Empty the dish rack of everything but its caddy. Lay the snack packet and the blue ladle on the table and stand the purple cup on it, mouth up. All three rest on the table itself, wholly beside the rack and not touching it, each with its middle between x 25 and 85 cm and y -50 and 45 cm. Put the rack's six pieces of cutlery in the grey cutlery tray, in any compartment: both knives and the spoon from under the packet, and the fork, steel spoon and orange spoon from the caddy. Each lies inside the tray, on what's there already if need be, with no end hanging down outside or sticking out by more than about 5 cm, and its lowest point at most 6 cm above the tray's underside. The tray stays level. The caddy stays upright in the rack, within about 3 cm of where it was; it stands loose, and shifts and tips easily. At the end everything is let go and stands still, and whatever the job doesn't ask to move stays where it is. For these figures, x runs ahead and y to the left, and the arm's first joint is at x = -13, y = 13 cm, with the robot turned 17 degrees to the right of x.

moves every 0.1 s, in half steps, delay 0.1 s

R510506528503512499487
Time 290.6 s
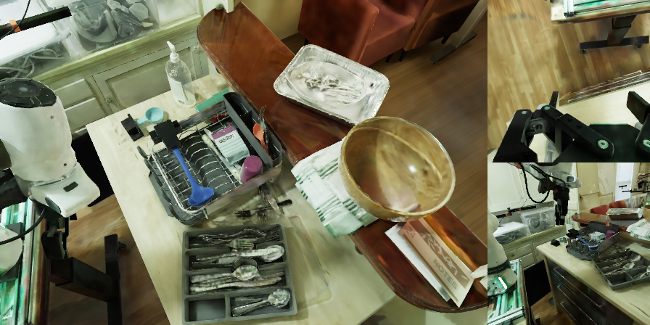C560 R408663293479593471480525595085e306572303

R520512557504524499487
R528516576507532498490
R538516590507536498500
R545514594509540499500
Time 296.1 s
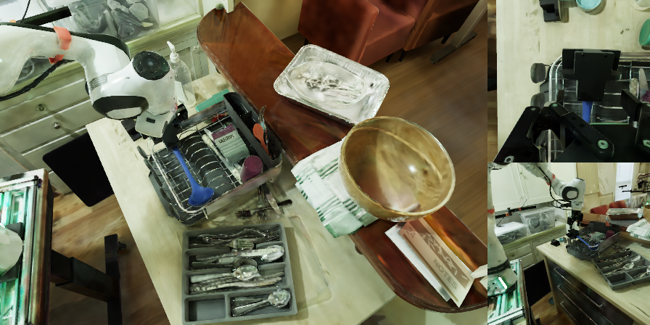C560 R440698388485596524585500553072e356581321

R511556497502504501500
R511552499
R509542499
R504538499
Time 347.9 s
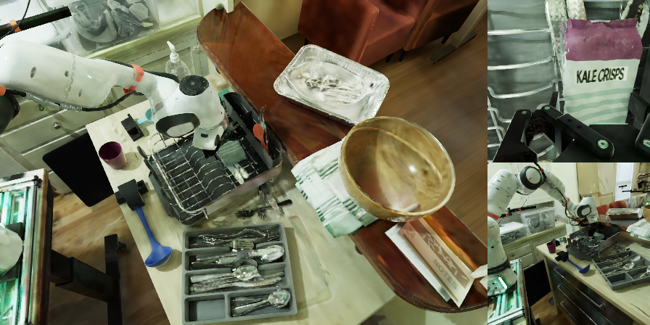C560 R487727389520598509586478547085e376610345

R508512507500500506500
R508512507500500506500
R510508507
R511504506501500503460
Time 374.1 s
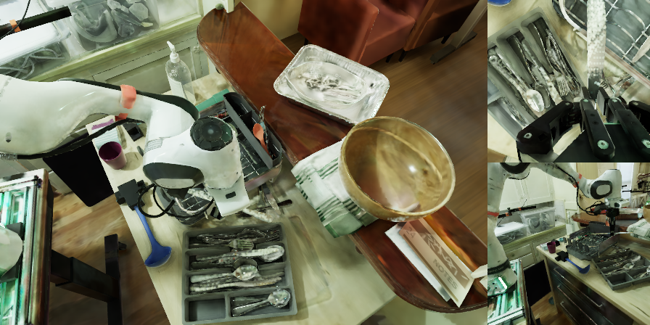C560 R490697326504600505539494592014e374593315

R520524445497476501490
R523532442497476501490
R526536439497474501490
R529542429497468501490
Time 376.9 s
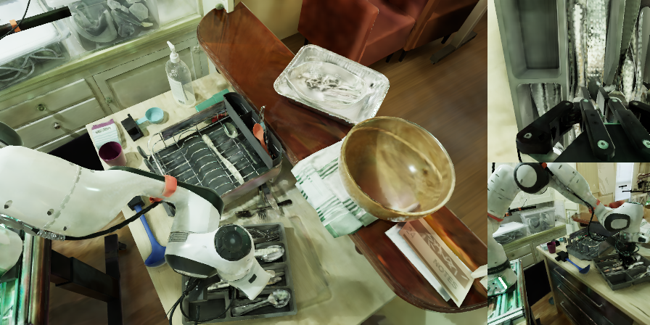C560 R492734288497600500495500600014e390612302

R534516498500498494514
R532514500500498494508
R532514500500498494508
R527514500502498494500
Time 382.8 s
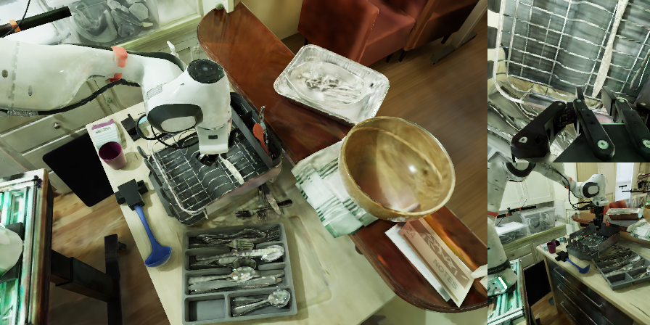C560 R481699365500600503568497574028e372595328

R488514563493528502500
R488518576491532501500
R496516560491526501500
R505536556491522501500
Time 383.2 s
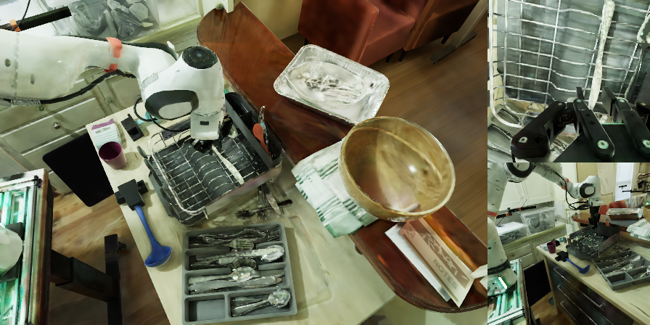C560 R477699375500600503575498566028e371595332

R514556549492522499500
R519570546494522500500
R524560537494518498500
R531558529495512496500
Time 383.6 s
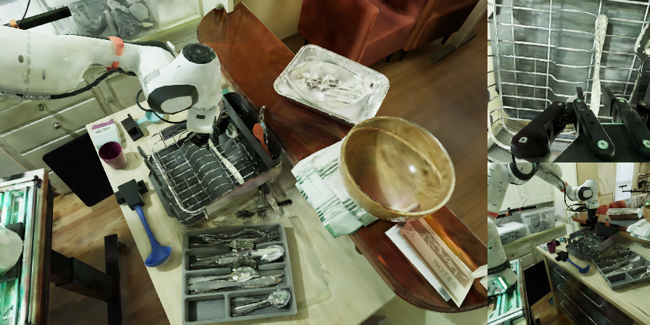C560 R474706382498600502580500560028e372598335

R533552521497510497500
R534550517497508497500
R532546517497508497500
R532542517497508497500
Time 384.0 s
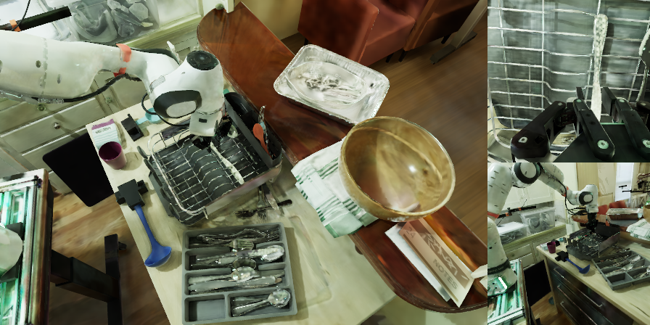C560 R475712383498600501581501559028e374602338

R531536516499508497500
R529532515499506496500
R529530515499506496500
R527528515499506496500
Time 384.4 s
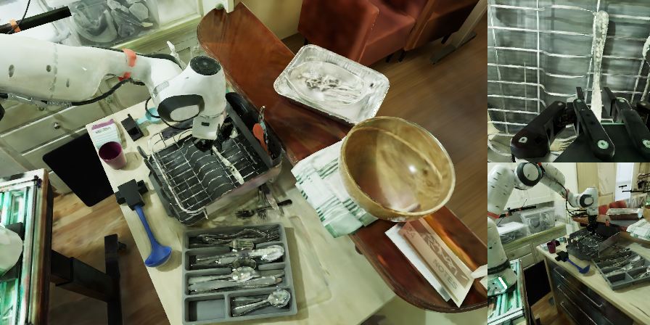C560 R476717384498600500581501558028e376604339

R527528515499506497500
R525524514499506497500
R525518514499506497500
R523514514499506497500
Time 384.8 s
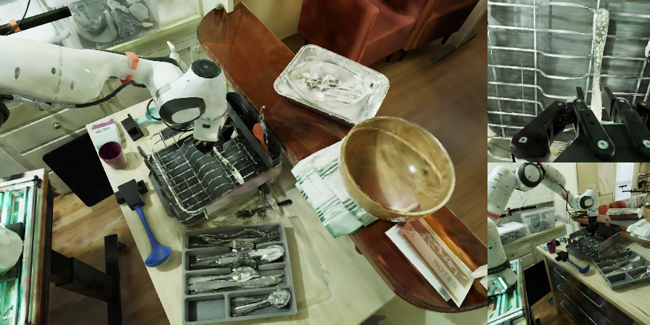C560 R477719384499600500581501558028e377606339

R523510514499506497500
R523510514499506497500
R521510513499506497500
R519510512499506497500
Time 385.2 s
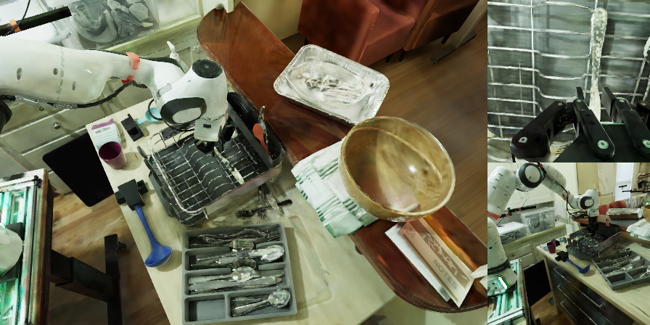C560 R478720384499600500582501558028e377607339

R514508509
R509502505
R504498501
R500494500
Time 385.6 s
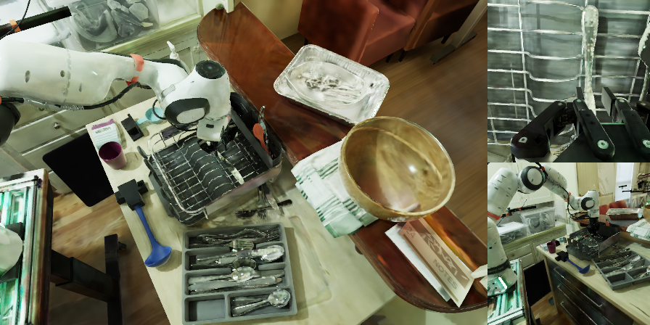C560 R480721386500600500583500556028e379609340

R497494497
R495496496
R494498494
R494498494
R494498494
R493498496
R493498496
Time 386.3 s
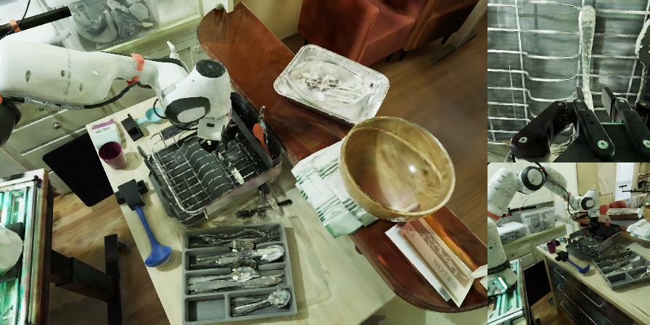C560 R480721386500600500583500556028e379610341

R495498496
R495498496
R497498497
R497498497
R497496497
R497498497
R497498497
R496498499
hold
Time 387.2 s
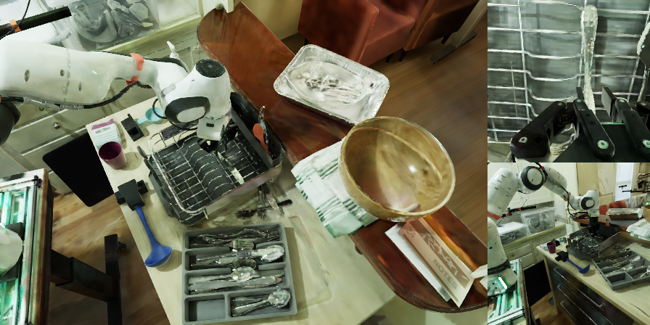C560 R480721386500600500583500556028e378609341

hold
hold
hold
hold
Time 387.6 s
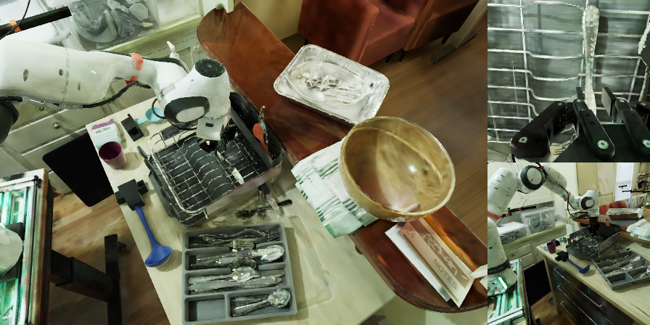C560 R479721385500600499583501556028e378609340

R502514501
R502526501
R504536501
R508540502
R513540506
R516532509
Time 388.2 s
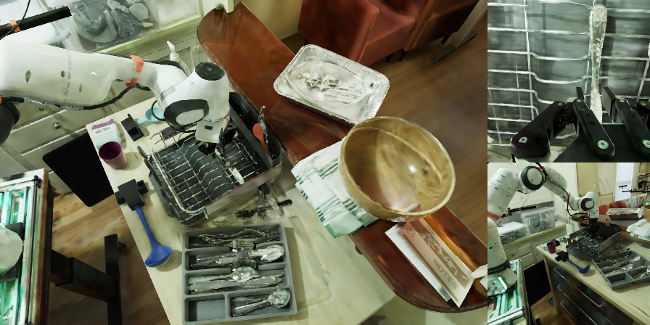C560 R478723384498600498583503556028e378609341

R518530510
R518530510504500495500
R520532511504500495500
R520534511504500495500
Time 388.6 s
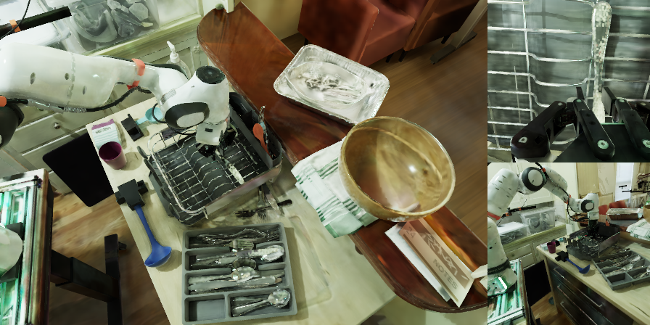C560 R478726384498600498583503556028e379611341

R518530510504500495500
R517524512504500495500
R517518512506500496500
R517514512506500496500
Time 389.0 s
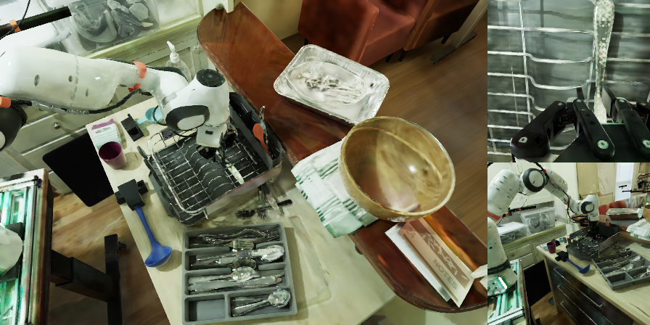C560 R478728384498600498583503556028e380612341

R517514512506500496500
R517514512
R513514511
R510510507503500499473
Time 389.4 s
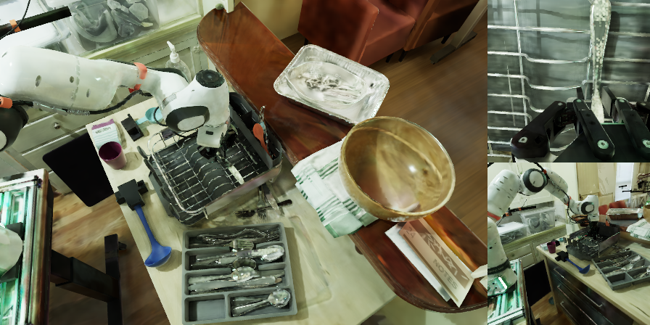C560 R479729385500600499583501556028e380612342

R509506505502500501473
R507500504502500501476
R507498504502500501485
R505498504502500501488
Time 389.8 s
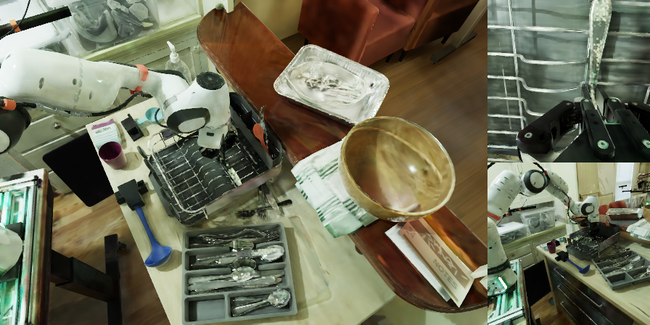C560 R479730385500600499583500556013e380613342

R501498503502500501488
R499498502499500502488
hold
hold
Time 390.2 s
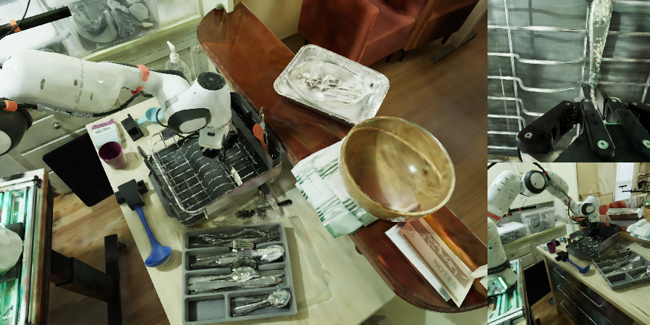C560 R480730385501600500583500556013e381613341

R496498501
R494498498
R494498498
R494498498
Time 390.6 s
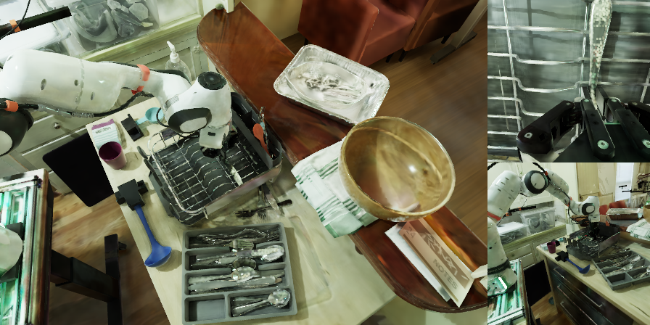C560 R480730386500600500583500556013e381614342

hold
hold
hold
hold
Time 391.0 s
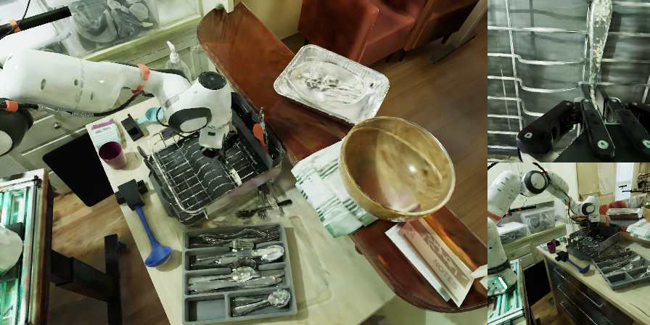C560 R480730386499600500583501556013e381613341

R499454502
R497410503
R496368505
R493340502
R491336482501496498490
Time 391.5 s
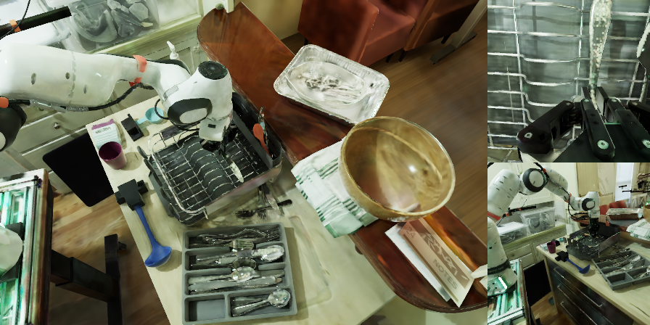C560 R480720387499600500583501556013e379610341

R493344464499492497490
R497392432496482499490
R500436408496476499490
R504472390496474499490
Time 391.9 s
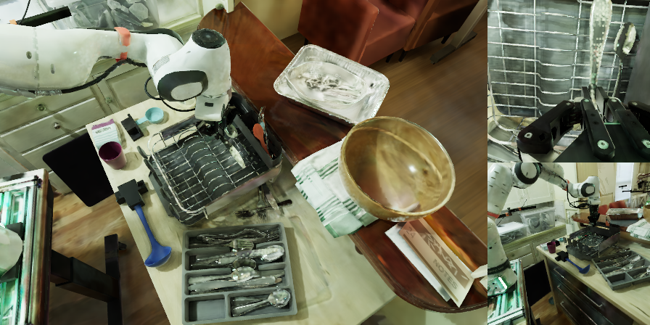C560 R481698385499600502580499560013e375602337

R503494379496472499490
R501500379494470498490
R501500385495470496490
R497498419497478495490
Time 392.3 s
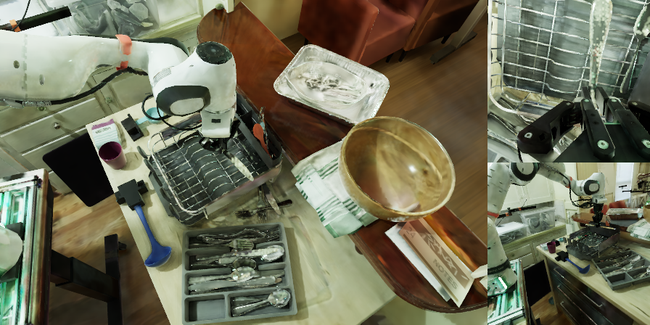C560 R483696370498600501571501570013e374598331

R498498422497478495490
R502498416498474493490
R503500404498470493490
R502500421498478493490
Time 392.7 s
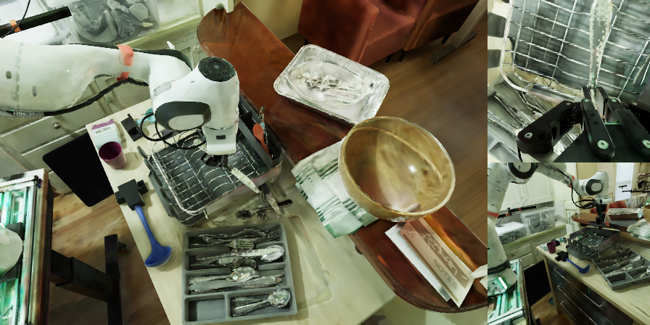C560 R484696358497600501563501578013e374597327

R503498417498478493490
R504498415498476493490
R505500407498472493490
R501500425498478493490
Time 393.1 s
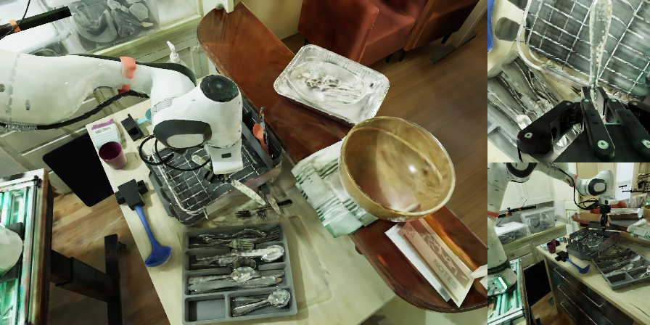C560 R486697347496600501554501584013e375595323

R502502421498478493490
R503506419496474492490
R504508409497470491490
R502506427496478492490
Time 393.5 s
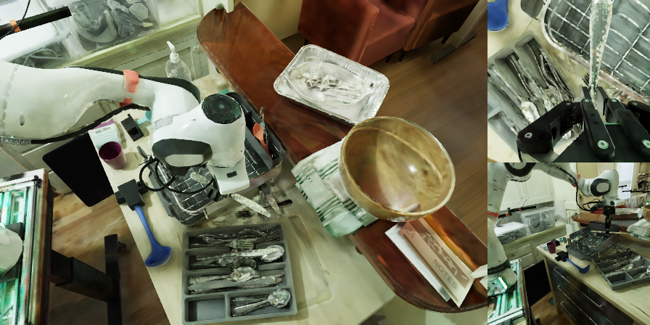C560 R487697335496600501544500590013e375595319

R502510423498478493490
R502514421498474493490
R506518409498470493490
R504516430498478493490
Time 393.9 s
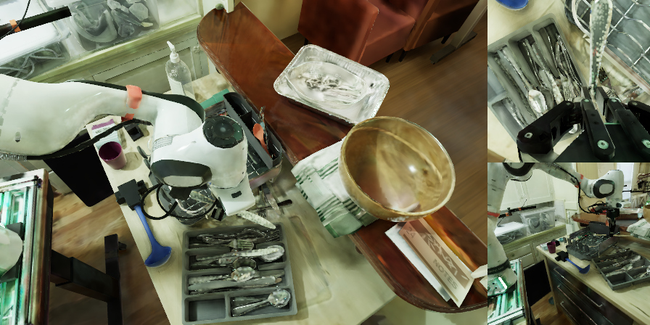C560 R488699324497600501533500594013e376595315

R507522427498476493490
R511530428496474492490
R514538418496470492490
R515548408496470492490
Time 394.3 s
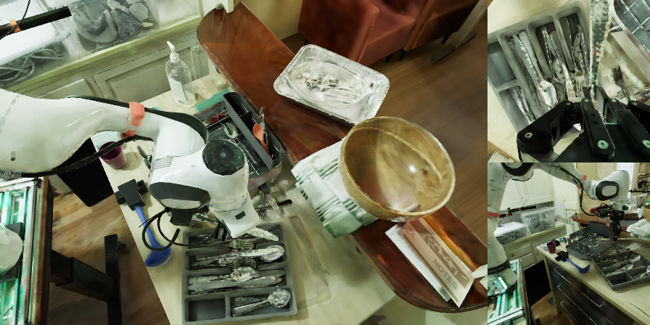C560 R489701314497600502522499598013e377595311

R516552404496470492490
R516554404498468493490
R513540433497476495490
R516544438497478495490
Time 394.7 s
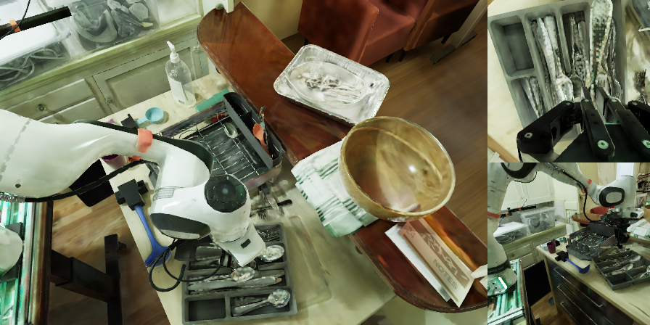C560 R490708300497600502508499600013e380598307

R521548440496478492490
R526556433496474492490
R525574441496480492490
R523582455496486492490
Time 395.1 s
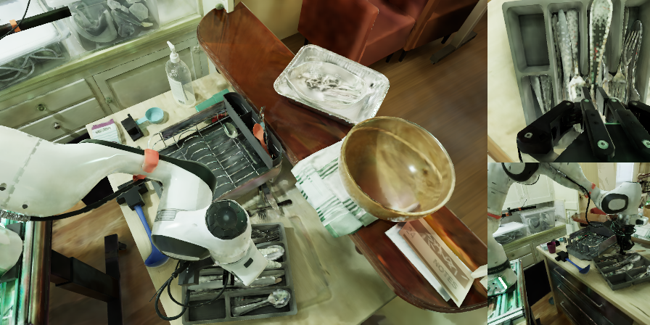C560 R490715292497600502498498600013e382601304

R521582473496490492490
R519572485496492492490
R520546490496494492490
R520534492496496492490
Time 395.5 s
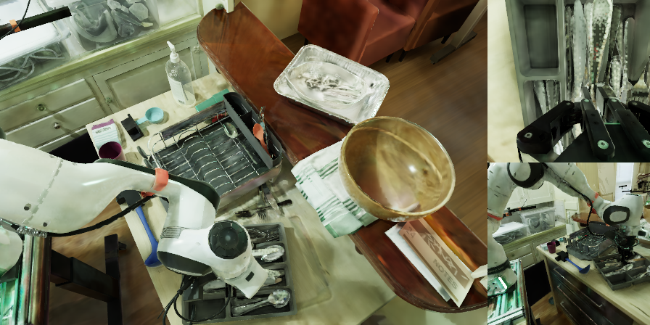C560 R490726288497600501494498600013e386606302

R518528489496496492490
R516526488498496493490
R516524490498496493490
R516524490498498493490
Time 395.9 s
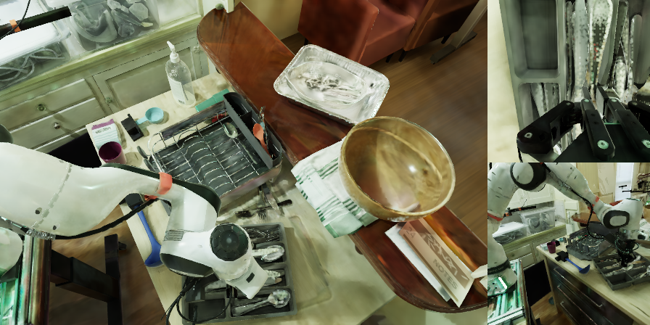C560 R491731288497600501493498600013e388609302

R516522490496498492490
R516522490496498492490
R515524492498498493490
R515520492498498493490
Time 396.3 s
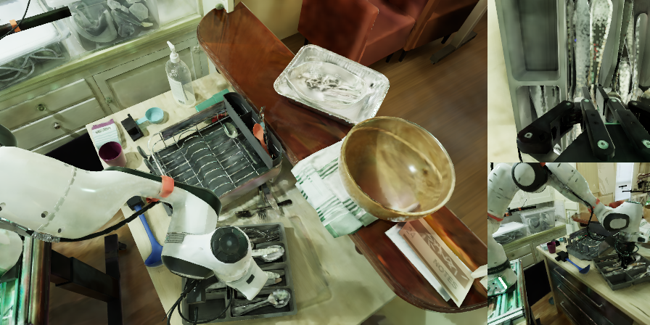C560 R491734288497600501493498600013e389610301

R515514492498498493490
R515508492498498493490
R515506492498498493514
R515506492498498493509
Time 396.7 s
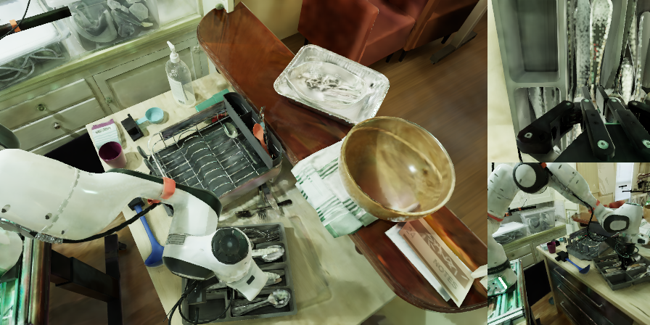C560 R491735288497600501493498600013e389611301

R511506493497498495509
R506504494
R501502496
hold
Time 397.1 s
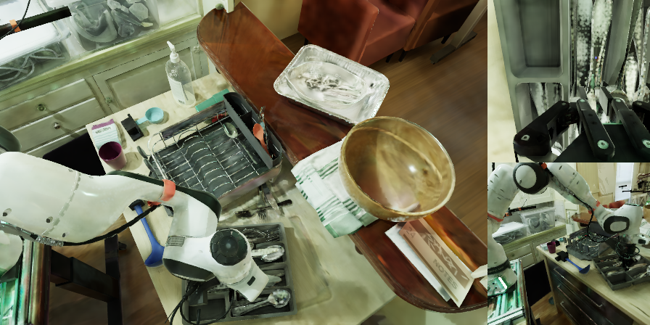C560 R493736287500600501492499600021e389612300

hold
hold
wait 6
R498454499
R498406499
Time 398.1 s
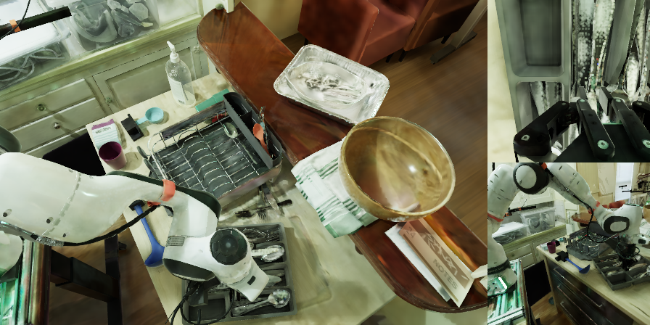C560 R493736287500600500491500600021e389611300

R494370525504510499500
R484350550509516499500
R472362588518528497500
R458386619525536495500
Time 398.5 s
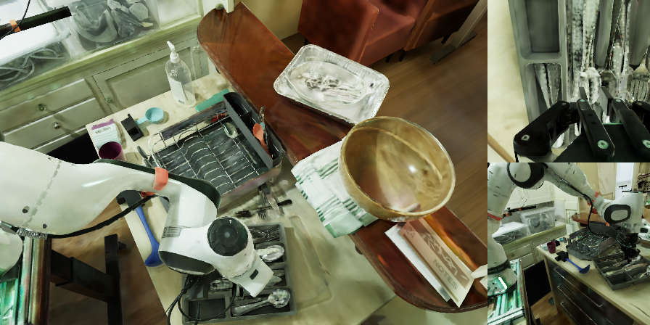C560 R496720290504600502495499600021e385605301

R451416625527536496500
R449436618526534498500
R454446605522532497500
R464464573518524497500
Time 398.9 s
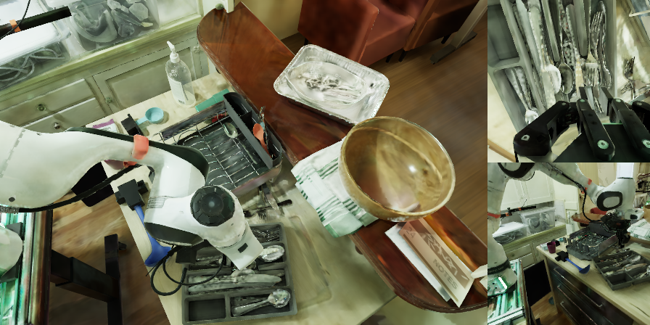C560 R494707307508599512511488599021e378596304

R467470571516526495500
R469474576519528493500
R469472591521530492500
R470476574516524495500
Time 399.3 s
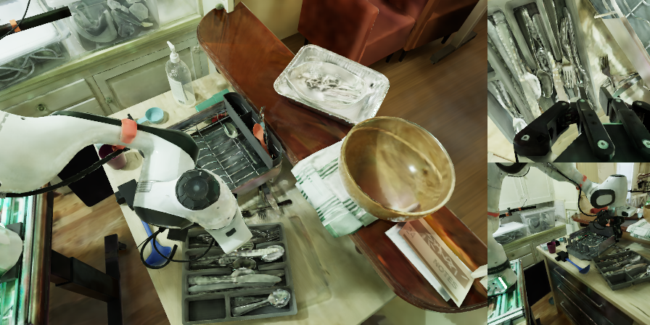C560 R492703317513598518522480595021e373592306

R471480577516524495500
R472484581518528495500
R471488591521530494500
R472490573516524495500
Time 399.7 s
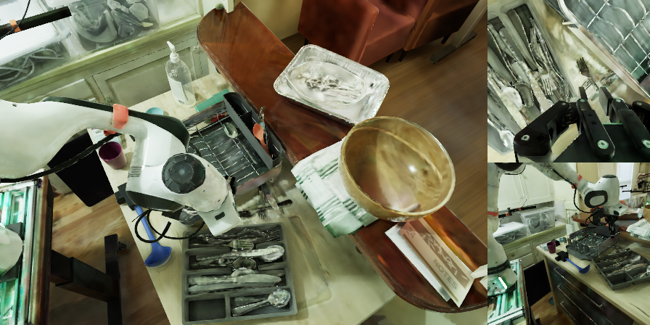C560 R490700329519595523532472591021e370589308

R472494575516524495500
R473498577516526495500
R472502586519530493500
R474502567516524497500
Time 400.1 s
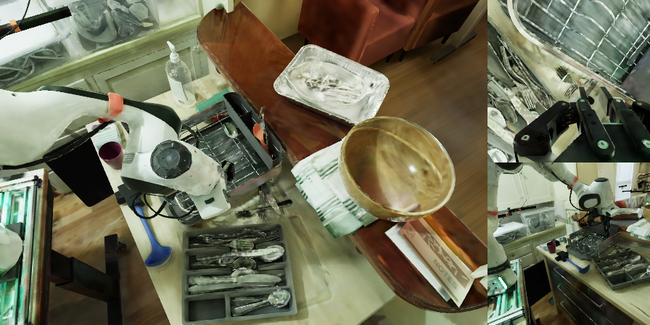C560 R489700341525593528540464584021e369588311

R473504571516524497495
R475504572516526495495
R476506582519530493500
R477506566516524497500
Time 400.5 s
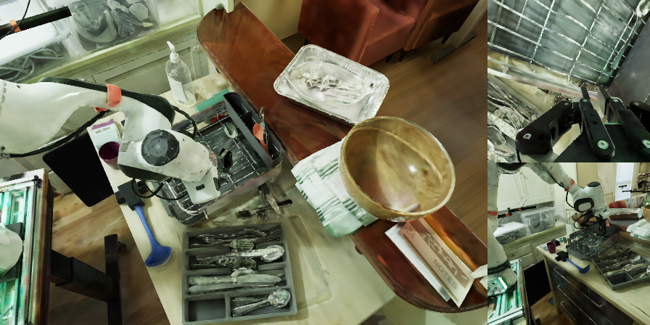C560 R488702353531590532548456576016e368588314

R478510569516524497500
R482512570516526497500
R484516581518530495500
R486518565514524496500
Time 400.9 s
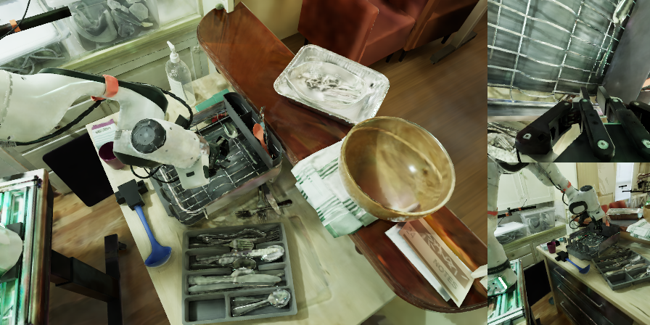C560 R486702365537586535554449567016e368588317

R489524568514524496500
R495528568514526496500
R498532577516528497500
R499528561513522498500
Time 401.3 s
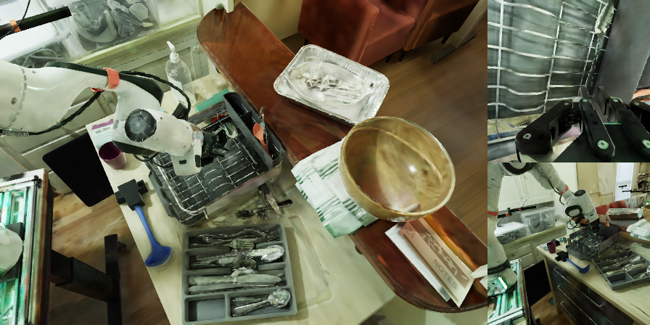C560 R484705376544582536559443558016e369590321

R517538558511518497500
R535546553509516499500
R548554553509514499500
R544550546507512498500
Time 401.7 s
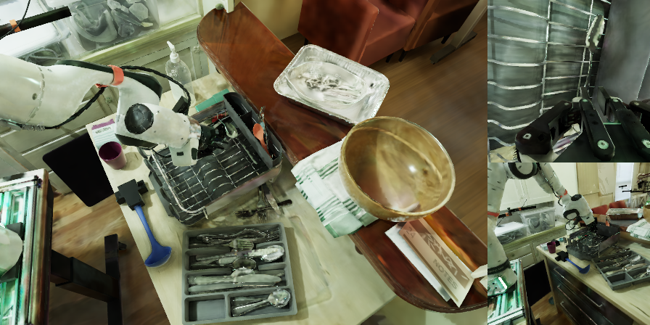C560 R484709385547580537562440551016e373595326

R545550536504510499500
R544546527503508499500
R544540520503506499500
R541534517503506499500
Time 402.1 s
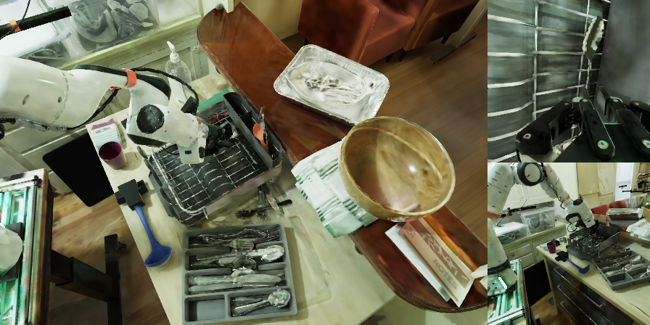C560 R489716391548579537563439548016e378601330

R537530516
R532526512
R527524513
R524522512
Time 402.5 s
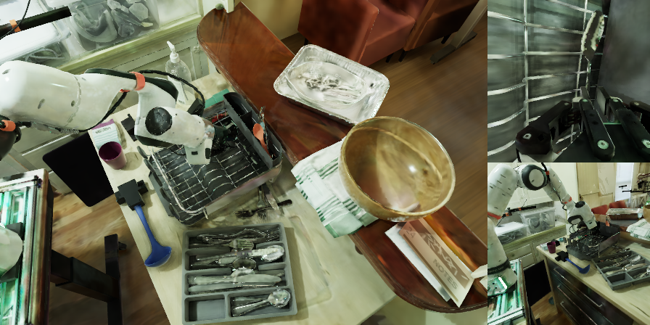C560 R493719393549579537563439547016e381606332

R522520511
R522520511
R518516508
R513514506
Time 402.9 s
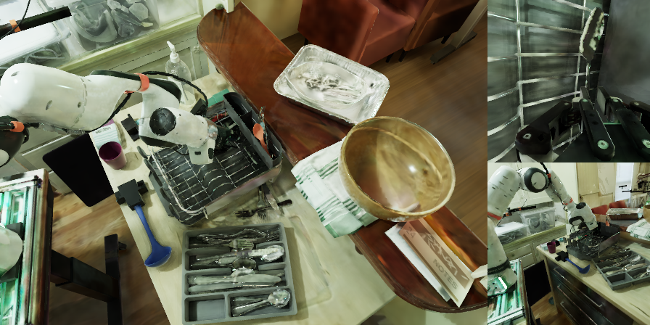C560 R495721394550579537563438547016e382609333

R510510503
R508508502
R508506501
R506508500
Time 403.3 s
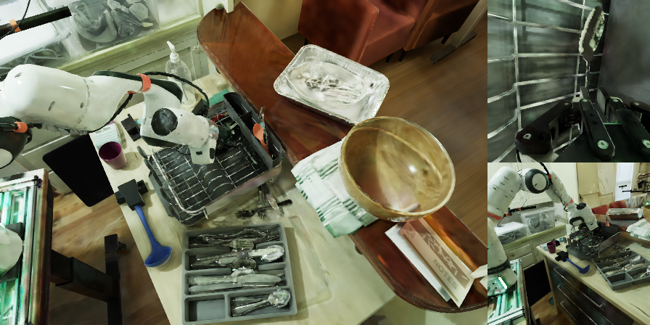C560 R496722395550578537563438547016e382610334

R504508501
R501506503
R501504503
hold
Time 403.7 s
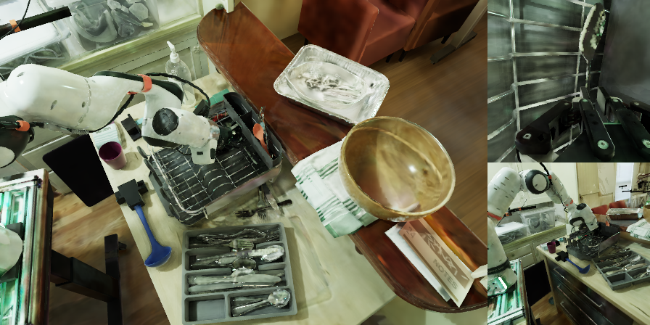C560 R496723395550579536563438546016e382611335

hold
hold
hold
hold
